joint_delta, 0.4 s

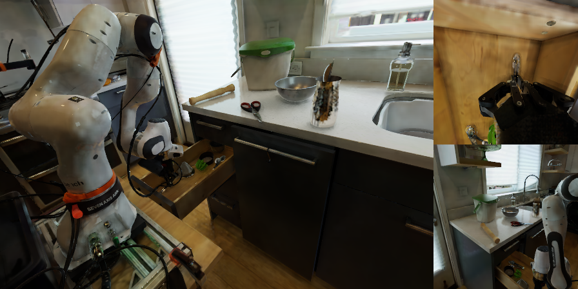R joints 18 49 12 -145 12 194 9, 310 204 -294, -4 10 -99, -7 99 10, 15. Camera -81 -571 368, 60 62 -50, 66 -74 -13

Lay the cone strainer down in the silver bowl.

R499496501495500500501499
